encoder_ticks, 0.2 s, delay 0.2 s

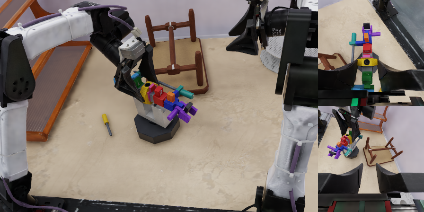R joints -12 107 97 -80 -78 -106, 383 -221 252, 20 96 -20, 96 -14 25, 42. L joints -29 121 109 -78 58 91, 295 -4 163, -43 -73 -53, -86 51 -1, 60. Camera -250 -196 701, 65 21 -73, 14 -98 -16
1906,3264,3148,1134,1156,847,42,1715,3421,3284,1162,2707,3086,60

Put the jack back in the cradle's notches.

1906,3264,3148,1134,1156,847,42,1724,3419,3243,1204,2724,3104,45
